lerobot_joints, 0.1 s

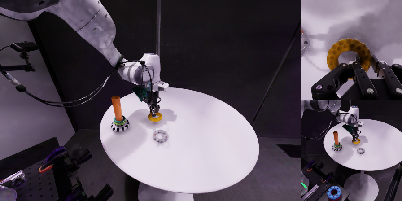R joints 1 40 -1 -100 1 141 20, 667 -2 38, 1 -2 -100, 33 94 -1, 25. Camera 254 -418 454, 60 63 -48, 72 -69 -1
{"j1.pos": 1.4, "j2.pos": 40.1, "j3.pos": -1.4, "j4.pos": -99.9, "j5.pos": 0.8, "j6.pos": 140.8, "j7.pos": 20.1, "grip.pos": 30}

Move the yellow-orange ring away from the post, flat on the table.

{"j1.pos": 0.7, "j2.pos": 42.9, "j3.pos": -0.8, "j4.pos": -97.5, "j5.pos": 1.7, "j6.pos": 141.1, "j7.pos": 19.6, "grip.pos": 0}
